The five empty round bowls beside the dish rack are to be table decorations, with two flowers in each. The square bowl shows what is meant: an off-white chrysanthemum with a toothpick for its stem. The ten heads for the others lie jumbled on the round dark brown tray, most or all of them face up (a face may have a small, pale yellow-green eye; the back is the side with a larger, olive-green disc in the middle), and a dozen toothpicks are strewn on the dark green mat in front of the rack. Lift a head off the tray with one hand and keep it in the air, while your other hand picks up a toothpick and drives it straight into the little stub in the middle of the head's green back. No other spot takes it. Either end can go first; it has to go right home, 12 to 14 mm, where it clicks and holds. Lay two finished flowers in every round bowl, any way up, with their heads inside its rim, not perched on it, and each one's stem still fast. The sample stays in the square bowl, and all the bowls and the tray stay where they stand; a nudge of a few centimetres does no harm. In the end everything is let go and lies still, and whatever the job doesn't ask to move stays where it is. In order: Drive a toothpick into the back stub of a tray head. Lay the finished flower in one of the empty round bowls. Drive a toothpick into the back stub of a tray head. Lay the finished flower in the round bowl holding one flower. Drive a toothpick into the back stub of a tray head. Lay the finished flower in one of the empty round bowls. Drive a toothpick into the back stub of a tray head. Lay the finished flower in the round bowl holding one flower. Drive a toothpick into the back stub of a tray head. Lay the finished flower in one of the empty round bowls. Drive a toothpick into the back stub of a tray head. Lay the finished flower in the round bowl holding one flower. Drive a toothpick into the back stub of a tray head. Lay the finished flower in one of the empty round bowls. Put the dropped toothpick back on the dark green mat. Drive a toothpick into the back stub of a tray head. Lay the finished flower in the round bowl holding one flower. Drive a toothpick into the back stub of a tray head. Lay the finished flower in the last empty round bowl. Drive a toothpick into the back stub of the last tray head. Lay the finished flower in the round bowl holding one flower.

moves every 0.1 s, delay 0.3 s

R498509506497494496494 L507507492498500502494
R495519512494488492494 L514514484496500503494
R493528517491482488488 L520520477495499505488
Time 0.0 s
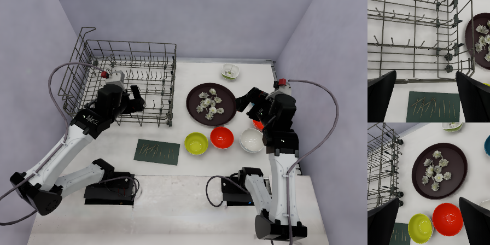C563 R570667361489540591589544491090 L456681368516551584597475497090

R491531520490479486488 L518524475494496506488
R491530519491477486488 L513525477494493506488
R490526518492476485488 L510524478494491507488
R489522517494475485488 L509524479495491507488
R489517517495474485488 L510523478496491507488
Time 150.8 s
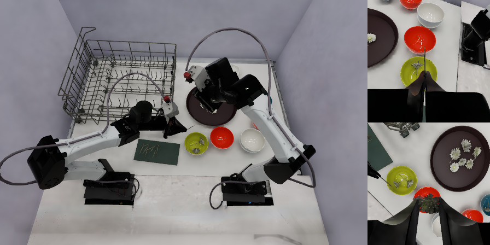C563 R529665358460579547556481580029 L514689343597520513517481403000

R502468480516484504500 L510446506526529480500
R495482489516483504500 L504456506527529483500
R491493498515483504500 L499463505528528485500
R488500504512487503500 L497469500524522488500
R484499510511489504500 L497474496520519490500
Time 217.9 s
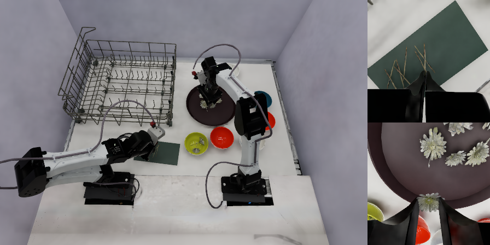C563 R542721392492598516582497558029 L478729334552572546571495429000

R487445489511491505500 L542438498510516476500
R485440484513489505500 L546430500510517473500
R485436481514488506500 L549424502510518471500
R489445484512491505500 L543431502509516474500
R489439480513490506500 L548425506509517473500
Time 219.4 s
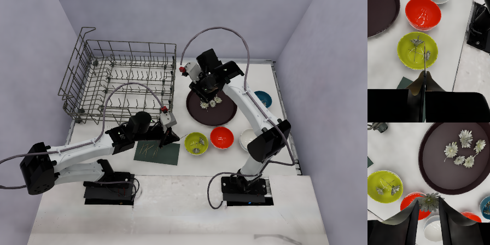C563 R530684377474590536560486579029 L505700336591536522531479407000

R500453474512491507500 L523432506516518477500
R501449468513489508500 L522432508517520477500
R504449467514489508500 L517435506519521478500
R504447463514488508500 L516435510521522478500
R505451466514489508500 L512442508520519480500
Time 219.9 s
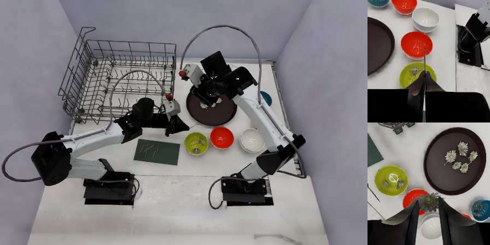C563 R528671366464583542550479584029 L515689343598519509513480403000

R507452466514489509500 L508445506522521480500
R508456466514489508500 L506448506523521481500
R507463471512490507500 L503453506522519483500
R502472477513488508500 L499459508524520484500
R499480485514488508500 L496463508526521485500
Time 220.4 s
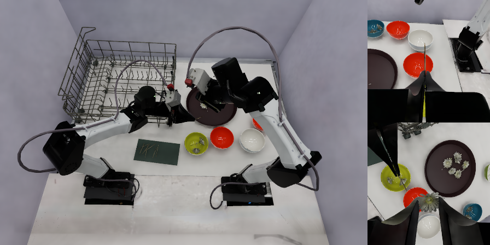C563 R530658355454575547541471587029 L520680348600505493494490401000

R497486491511490507500 L496466505523518487500
R491490498511491507500 L495470503521515489500
R488490506510492508500 L495472497519513491500
R487495508510493507500 L495473499518511491500
R488492508510494508500 L495476502516509492500
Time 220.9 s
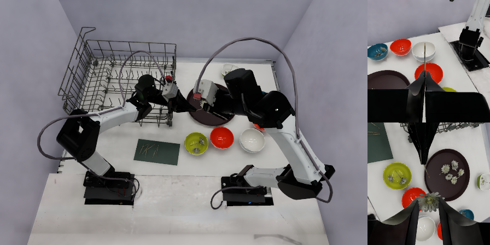C563 R532654346445568548531463588029 L521674355597496474475508404000

R490487507510495508500 L496480503514508493500
R491485507510496509500 L497480502513508493500
R492484507510496508500 L497479502513507493500
R492487507509496508500 L496479503513507494500
R494485506508497507500 L496479502511506495500
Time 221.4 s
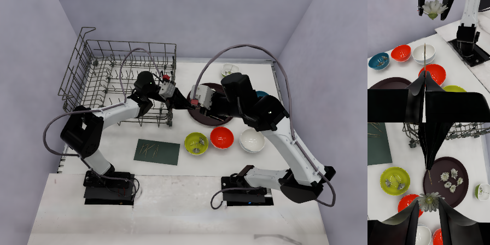C563 R528658348440566546524460588029 L520673356594495465467519408000

R495484504507498507500 L497479501510505495500
R497481503507499507500 L498482499508503495500
R498482502506499506500 L498483499507503496500
R499483501506499506500 L498483499506502496500
R499483501505499506500 L498484499506502497500
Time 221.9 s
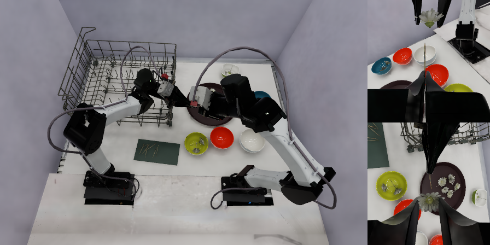C563 R527659350438563546523458588029 L519672357592495460463525411000

R499484501505499505500 L499486499505502497500
R499489500503500504500 L499489500503501498500
R499493501 L499493499
R499496501 L499497499
R499498500
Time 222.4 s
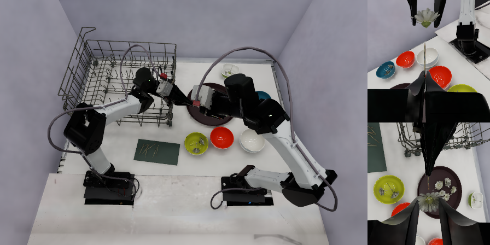C563 R526656350435558548524455586029 L519669357591494458462531413000

hold
hold
hold
hold
hold
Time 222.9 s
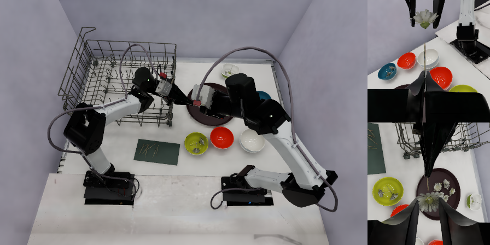C563 R526655350434557549524455586029 L519668357590494458462532413000

hold
hold
hold
hold
hold
R501501501505496495500
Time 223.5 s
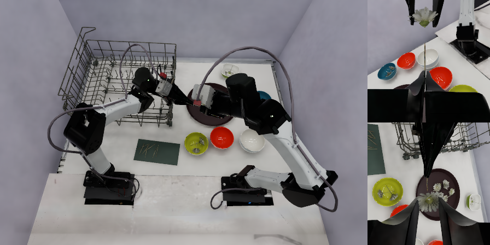C563 R526655350434556549524454586029 L519668357590494458461532413000

R501502500510491490500
R502503500514487486500
R502504499517484483500
R503505498518483481500
R504507497518483480500
R505509497518483480500
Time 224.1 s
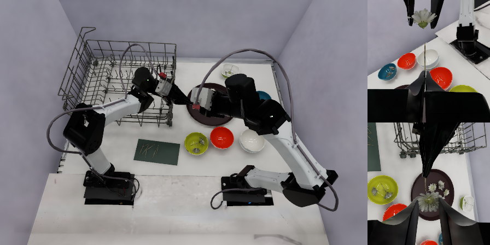C563 R526654350434557549516447583029 L519667357590494458462532413000

R506511497518483479500
R506513497518483479500
R505516497517483478500
R504518498517483478500
R504518499517483478500
